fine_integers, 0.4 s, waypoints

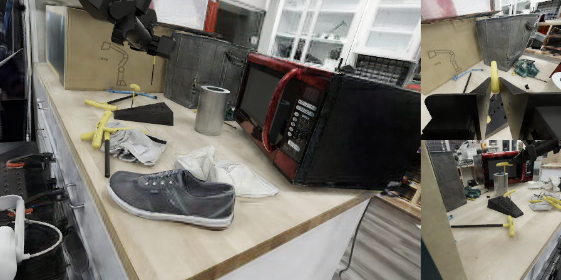R 443 215 240, 68 65 -34, 67 -74 -8, 10. Camera 79 -591 301, 60 71 -36, 79 -58 18
44289,21545,24015,-21143,-7449,-14341,968

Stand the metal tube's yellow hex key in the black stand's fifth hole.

42556,22387,19667,-21078,-7557,-14252,249
